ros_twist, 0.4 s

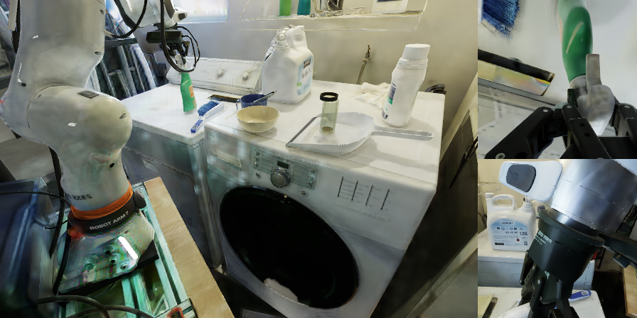R 417 651 153, 25 30 -92, -75 66 1, 32. Camera 81 -486 357, 39 74 -56, 86 -50 -7

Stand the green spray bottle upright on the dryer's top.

twist: {linear: {x: -0.001, y: 0.001, z: -0.025}, angular: {x: 0.01, y: 0.00, z: 0.00}}
gripper: {position: 0.000}
